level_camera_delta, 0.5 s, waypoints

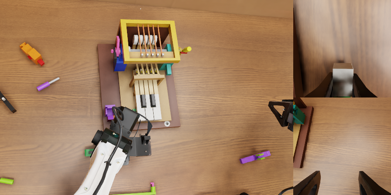R 526 607 188, -25 77 58, 97 16 21, 50. L 104 828 71, 23 97 2, 10 0 -100, 22. Camera 860, 22 93 28, 97 -23 0

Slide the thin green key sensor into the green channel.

R500501499500499500501 L500512490498504498478
